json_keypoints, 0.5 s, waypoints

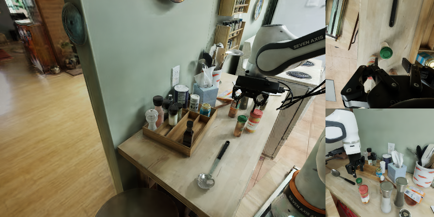R 335 -149 162, 0 -1 -100, 92 40 0, 66. Camera 40 527 592, 67 -48 -56, -58 -81 0
{"arm": {"points": [334.7, -147.8, 281.6, 295.4, -166.5, 161.7, 374.7, -132.0, 161.5]}}

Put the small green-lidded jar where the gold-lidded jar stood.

{"arm": {"points": [327.6, -146.5, 319.4, 287.7, -163.3, 199.3, 367.4, -129.1, 199.4]}}
